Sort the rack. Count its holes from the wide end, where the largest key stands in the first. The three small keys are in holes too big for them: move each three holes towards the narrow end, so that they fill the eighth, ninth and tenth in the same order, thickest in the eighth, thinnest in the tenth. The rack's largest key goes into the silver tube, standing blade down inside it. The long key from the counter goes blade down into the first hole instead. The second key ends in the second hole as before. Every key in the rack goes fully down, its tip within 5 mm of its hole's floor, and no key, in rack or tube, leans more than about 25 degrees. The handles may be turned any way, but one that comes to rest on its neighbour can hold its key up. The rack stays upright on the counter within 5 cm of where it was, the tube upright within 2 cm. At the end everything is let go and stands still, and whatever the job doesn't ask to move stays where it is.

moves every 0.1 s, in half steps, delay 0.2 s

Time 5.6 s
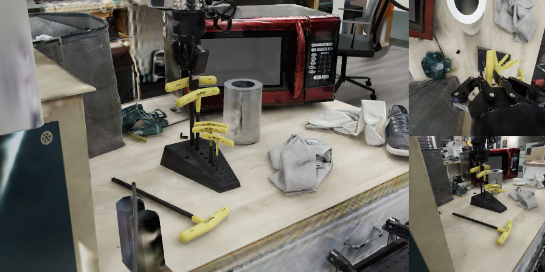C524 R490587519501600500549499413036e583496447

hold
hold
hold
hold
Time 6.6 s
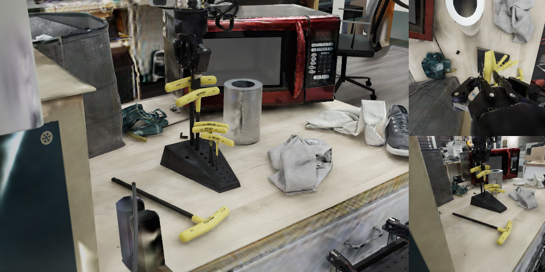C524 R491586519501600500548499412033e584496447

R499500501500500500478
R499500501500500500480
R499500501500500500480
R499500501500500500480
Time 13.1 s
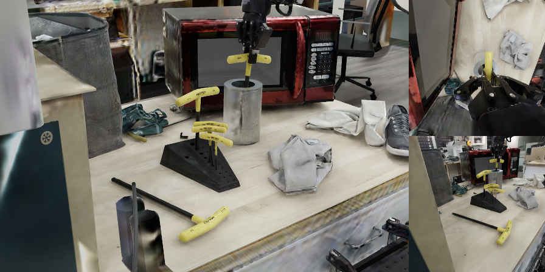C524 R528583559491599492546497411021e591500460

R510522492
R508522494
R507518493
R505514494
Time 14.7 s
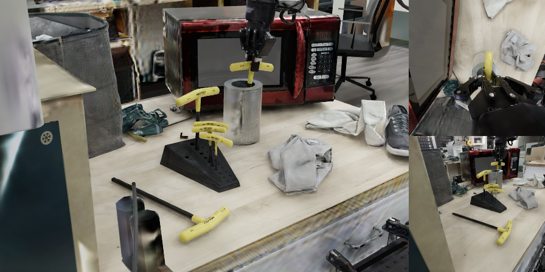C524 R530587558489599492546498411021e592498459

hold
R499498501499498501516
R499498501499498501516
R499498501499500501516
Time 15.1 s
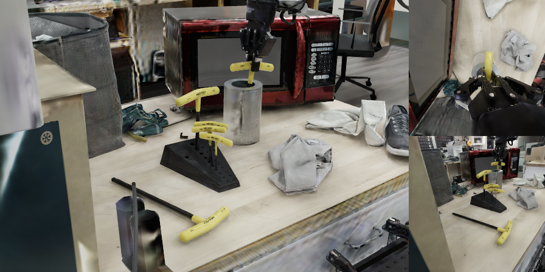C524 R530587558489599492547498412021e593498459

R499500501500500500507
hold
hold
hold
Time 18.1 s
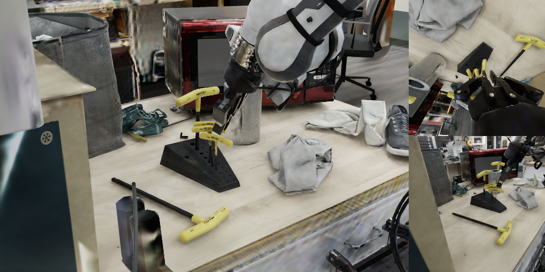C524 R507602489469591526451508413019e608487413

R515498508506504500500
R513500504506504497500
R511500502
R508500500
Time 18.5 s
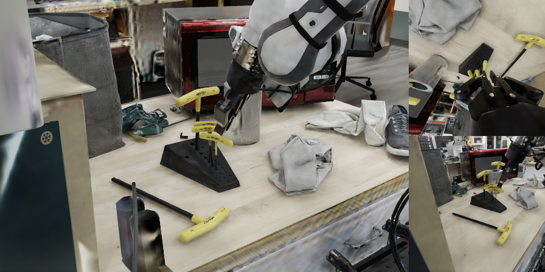C524 R508601490469591528449509415019e609487412

R506500500
hold
hold
hold
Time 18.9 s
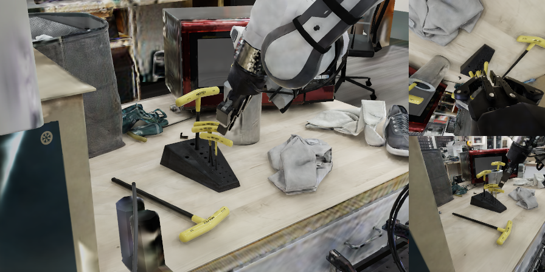C524 R509601490471591530448511415019e609488410

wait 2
R496514502
R496526504500500500500
R496534504503500500500
R493532505
R492532503
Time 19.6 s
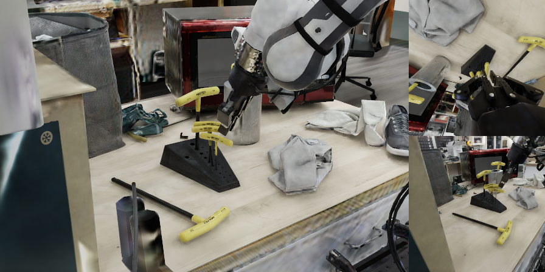C524 R510603490471591531448512415019e608488411

R490528502
R490528505
R490528505
R490530505500500500500
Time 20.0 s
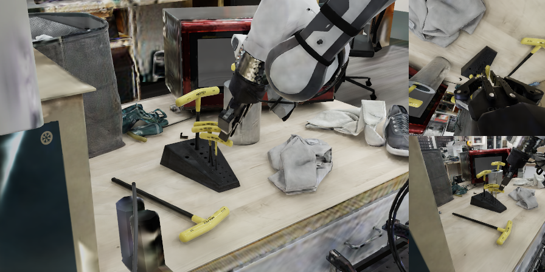C524 R510606491472590532448513416019e606488412

R489526503
R489520501
R489514501
R489508501
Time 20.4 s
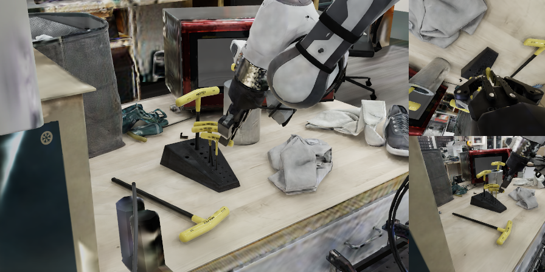C524 R510609491472590533448515416019e604488414

R490506502
R492506500
R492504500
R493502502
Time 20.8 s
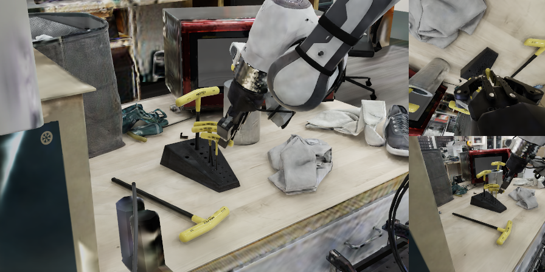C524 R509610491472590533448514416019e603488415

R494500503
R496498502
hold
hold
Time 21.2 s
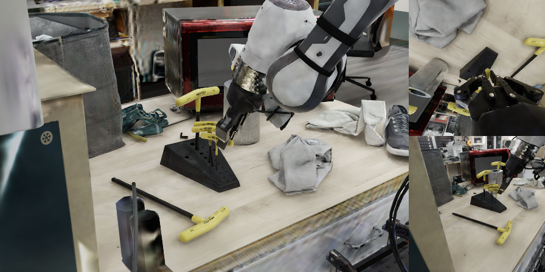C524 R509610491471590532448513416019e602487416

hold
hold
R501500499500500500481
R501500499500500500481
R501500499500500500485
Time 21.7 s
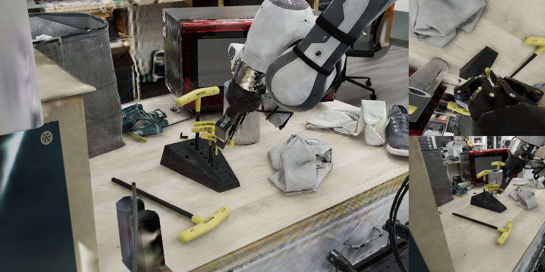C524 R508610491471590532448513416015e602487416

R501500499500500500488
R501500499500500500488
R501500499500500500488
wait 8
R502496504492500500490
R503494511484500499490
R503480508484500499490
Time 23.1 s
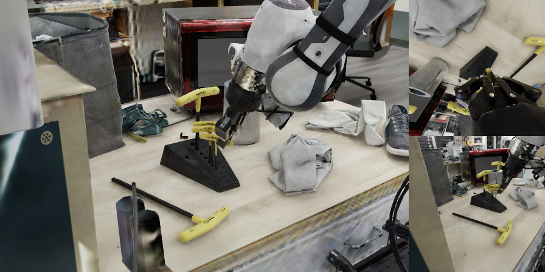C524 R508610491471590532448513416012e603487417

R499468504489498498490
R494452500493496499490
R496438496
R501430490497480500490
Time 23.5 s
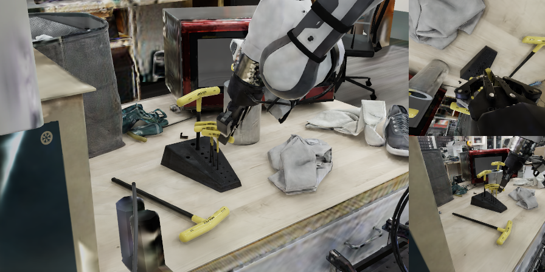C524 R509607493471592527447508416012e605487417

R506426484496462499490
R510440480494442497490
R514452478494428497490
R513468477493418499490
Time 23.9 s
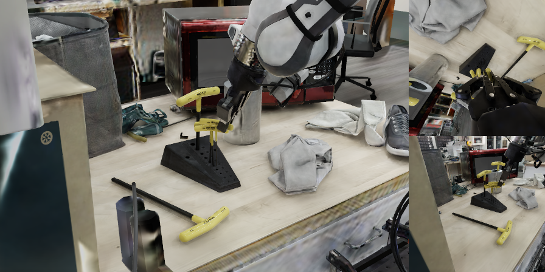C524 R509599491469593521459507409013e610487414

R512476475493414499490
R509480475492414500490
R506480476492414500490
R503482479492426500490
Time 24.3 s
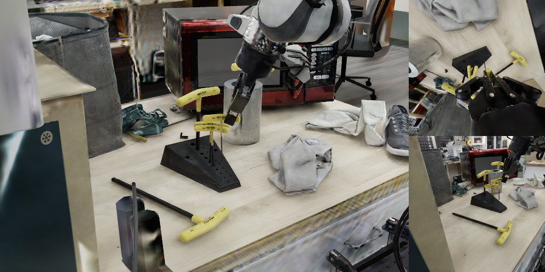C524 R512596489466594506497505400012e616487416

R499484483493436502490
R494488489494458503490
R490494493494474503490
R487496496496486502490
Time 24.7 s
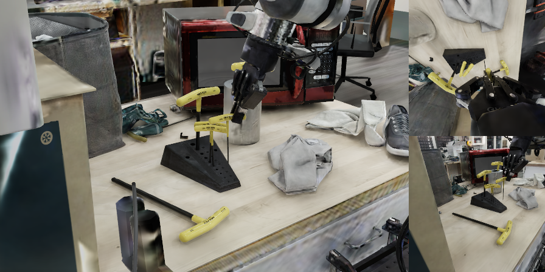C524 R515594486468594493529503404012e618487418

R486498498496492502490
R487498499497494503490
R489498501497496503490
R490498502
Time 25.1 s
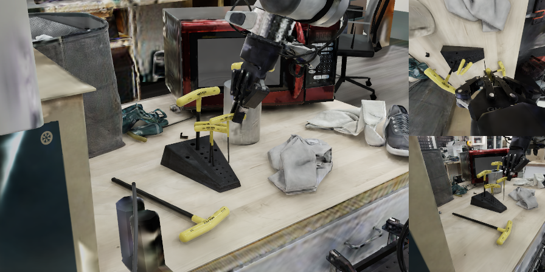C524 R514594485468594491533502406012e618487419

R493498502
R496498502
hold
hold
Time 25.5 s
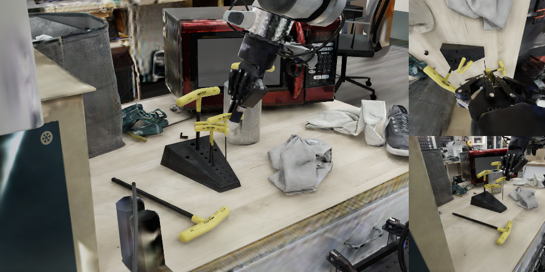C524 R513594486467594490535502406012e617487420

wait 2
R504516501
R509530502501498501490
R509530502
R510538504
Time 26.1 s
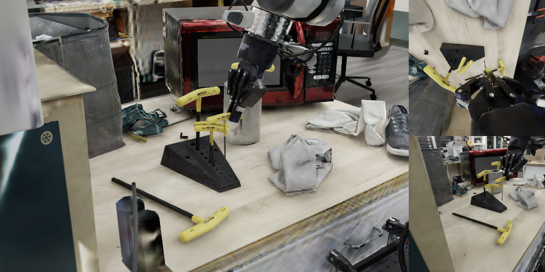C524 R513594486467594489535501406012e616487420

R509538505
R507538507506502503490
R507532507506502503490
R507528507506502503490
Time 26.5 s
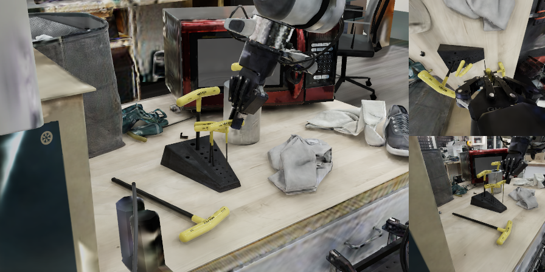C524 R514599486467594488536500407012e615487422

R509526505506500503490
R509526505506500503490
R509526505506502503490
R509526505506502503490
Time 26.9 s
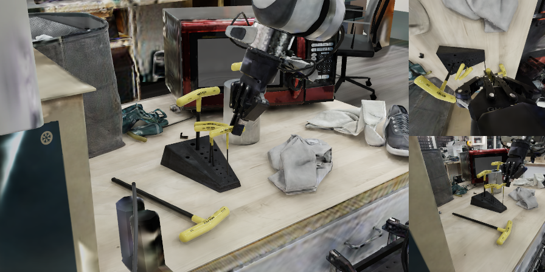C524 R514602486467594488536501407012e614487423

R507520504506502503490
R506514503506502503490
R504508501
R503506503
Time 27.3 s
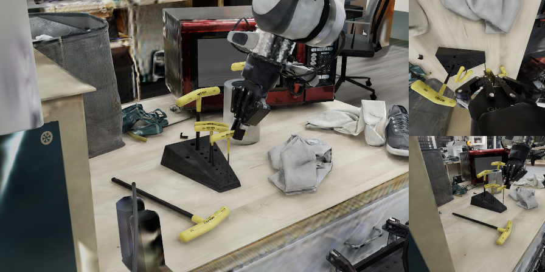C524 R515604487466593489536502407012e613487424

R506506503
R506506503
R506504500
R504502498
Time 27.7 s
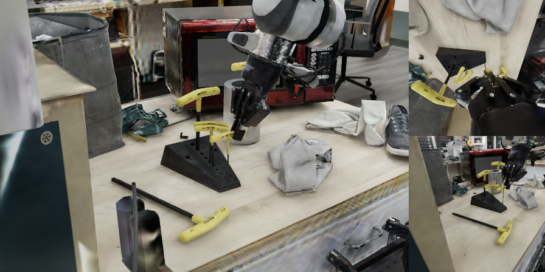C524 R515605487466593490535503407012e613487424

hold
R501496499
R501494499
R501494499
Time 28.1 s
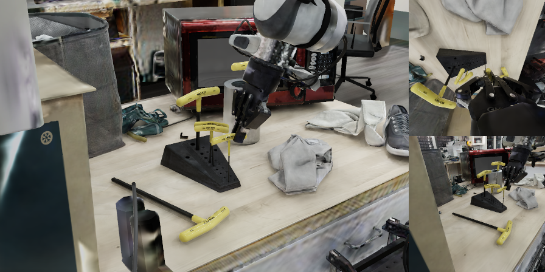C524 R515606487465593491535504406012e613487424

R501494499
hold
hold
hold
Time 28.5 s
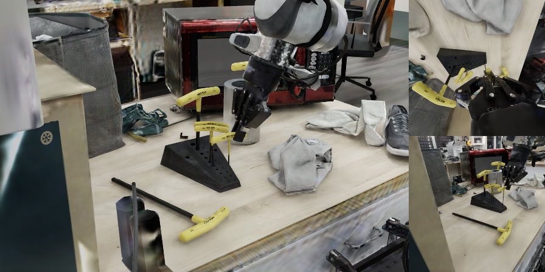C524 R515605487465593491535505406012e613487423

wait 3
R500506500
R500510500
R500514500
R500516500
R499514501
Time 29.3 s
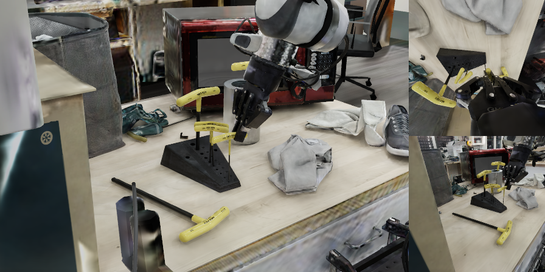C524 R516605487465593491535504406012e614487423

R496512504
R495510506
R493508507
R493508507
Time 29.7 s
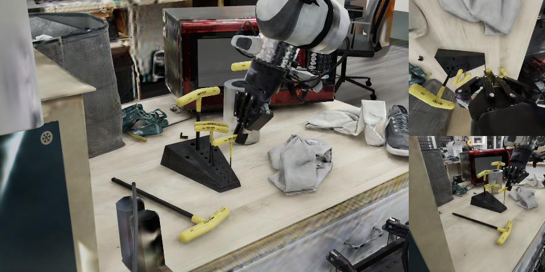C524 R516606486465593491535504406012e614487423

R493508507
R495508506
R496508504
R496506504
R496506504
R497506503
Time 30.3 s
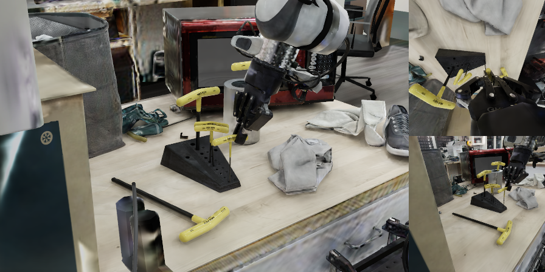C524 R516606486465593491535504406012e613487423

R497506503
R499506501
R499506501
R499506501
R500506500
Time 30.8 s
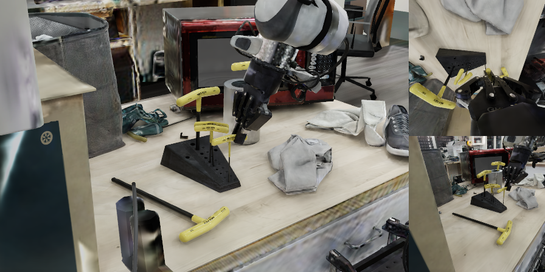C524 R515606487465593491535505406012e613487424

hold
R499494499
R499488499
R499484499
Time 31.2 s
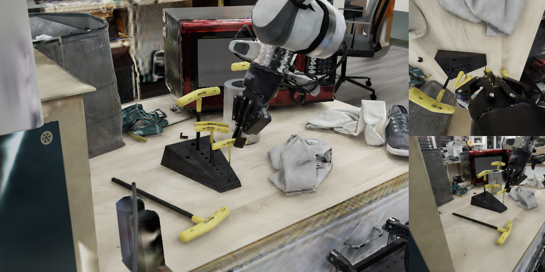C524 R516609487466594491535504406012e611487425

R500486497
R503488497
R503488497
R503490497
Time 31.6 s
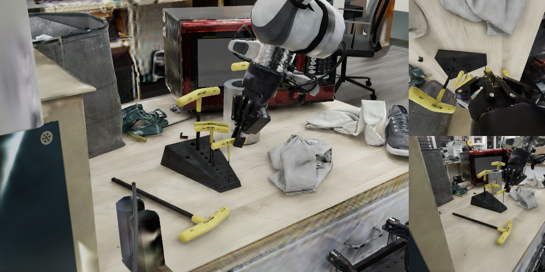C524 R515608487466594491535504406012e611487425

R505498494503500503490
R507506490504500504490
R508510491506500503490
R511516488509500505490
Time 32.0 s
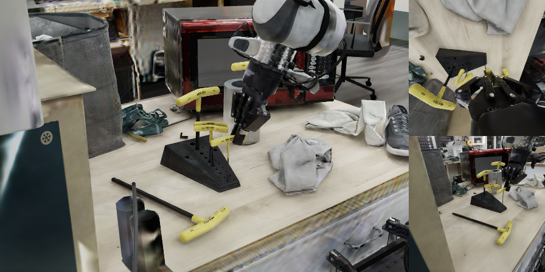C524 R515607487464593492535505407012e612487424

R509520487512500505490
R511520488510500504490
R509516490507500501490
R508512494
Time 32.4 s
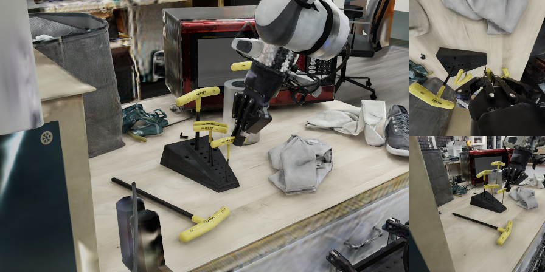C524 R515608486462592494535509407012e613487423

R508510494
R507510495
R507510495
R507510495
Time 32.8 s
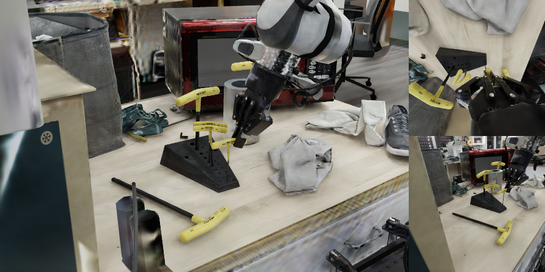C524 R515608486462592495535510407012e614487423

R505508494
R504506496
R503502497
hold
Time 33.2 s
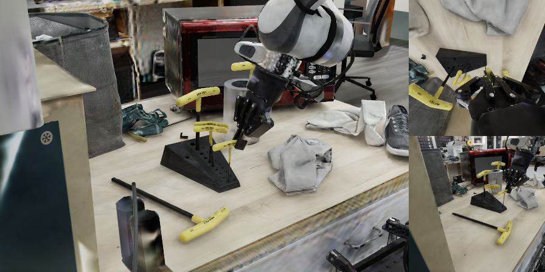C524 R516609485462592497535511407012e614487423

hold
hold
R500500500500500500514
R500500500500500500508
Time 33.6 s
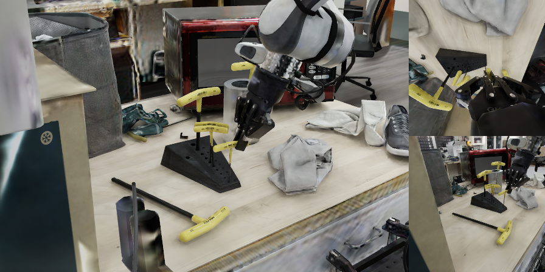C524 R516609485462592497535511407012e614487423

R500500500500500500508
hold
R497496503
R497496503
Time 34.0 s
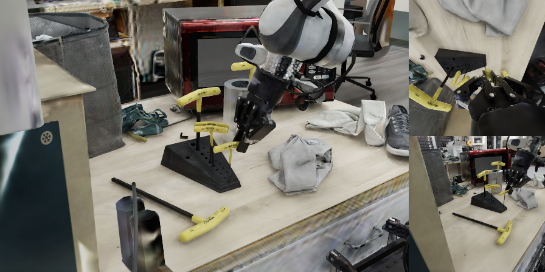C524 R517610485462593496535511407020e614487422

R497498503
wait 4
R500478500
R500456500
R499438501499506499500
R502428504497512497500
R494446519493530493500
R487468532489546488500
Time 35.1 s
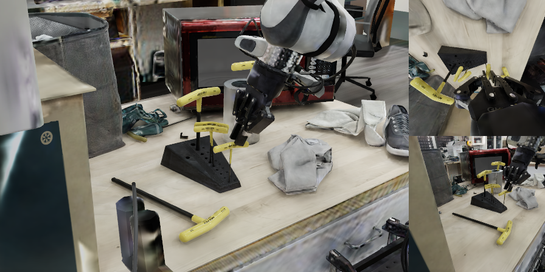C524 R515603485460592497533512406020e616487420

R478490545485560484500
R471504552482568481500
R465512560482570481500
R462518563481570480500
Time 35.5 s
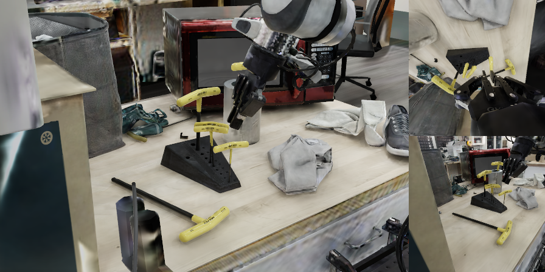C524 R513597489462593502509506401020e616487418

R465518557484562482500
R468518550485552484500
R478516537489534488500
R488514525492520490500
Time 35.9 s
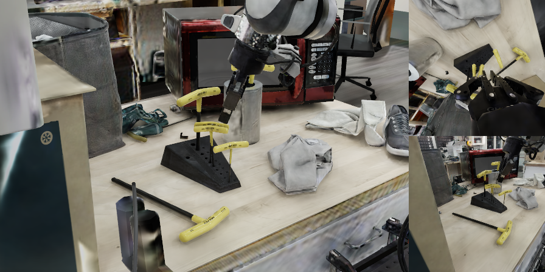C524 R508597496469595506478499403020e609487422

R497514516495510490500
R501512511497506492500
R502510510498504493500
R500510508498504493500
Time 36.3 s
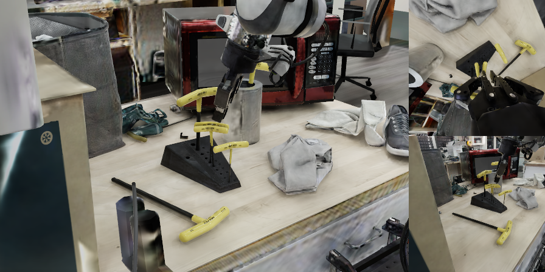C524 R506598498470595505471496404020e606487424

R502510507498502493500
R500508506
R499504504
hold
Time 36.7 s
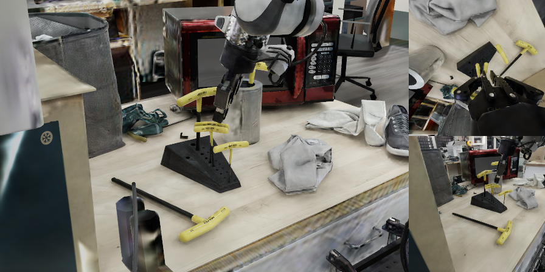C524 R506599499473596505469497405020e605487425

hold
hold
hold
hold
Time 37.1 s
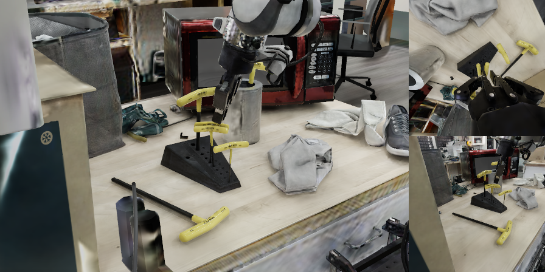C524 R506599499474596505469496405020e604487426

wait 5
R507510495500502503500
R508520494500504506500
R511526494499504507500
R507528495500504508500
R504526496500504508500
R501526499502502507500
R499526499500500506500
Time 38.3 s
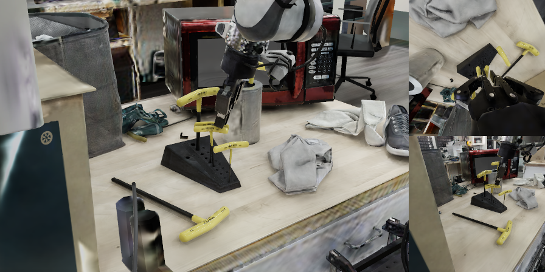C524 R508602499474596505467496406020e604487426

R496526499500498506500
R493526499500498506500
R492522500500498506500
R492516500500498506500
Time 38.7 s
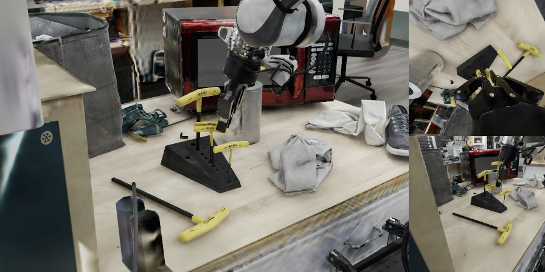C524 R508605498474596505467496406020e604487427

R492512500502498507500
R492510500502498507500
R493510499502498507500
R494510497
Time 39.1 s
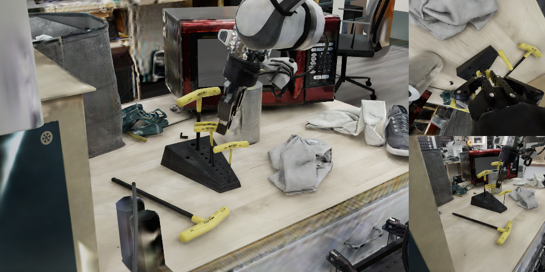C524 R508606499473596505467496406020e603487427

R496508499
R499504501
hold
hold
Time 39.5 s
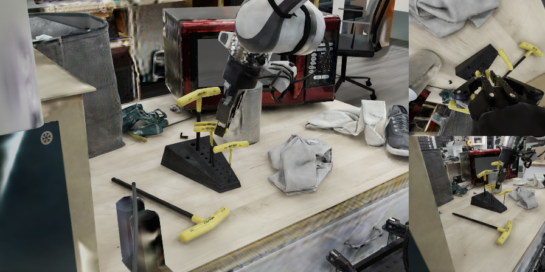C524 R507607498471596505468495405020e603487428

hold
hold
hold
hold
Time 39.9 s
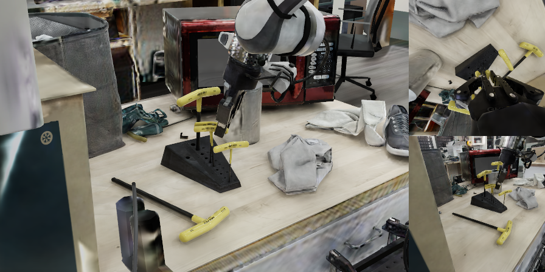C524 R507607498471595505468495405020e603487428

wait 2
R500498500500500500480
R500498500500500500480
R499498499500500500484
R499498499500500500488
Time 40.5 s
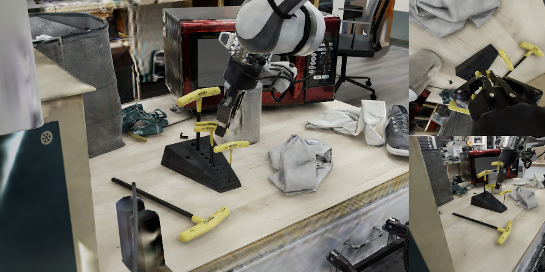C524 R508607499471595505468495406013e603487428

R499498499500500500488
R499498499500500500488
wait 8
R503498497503500503490
R505496494505500507490
R505482494505500507490
R508468494504500504490
R510454495
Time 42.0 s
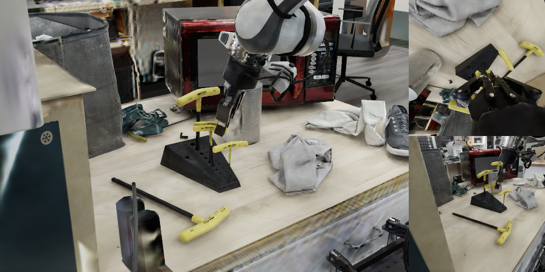C524 R507606498469595506468496405013e604487427

R511446494
R515438489501488501490
R518432484501476499490
R522446479501452499490
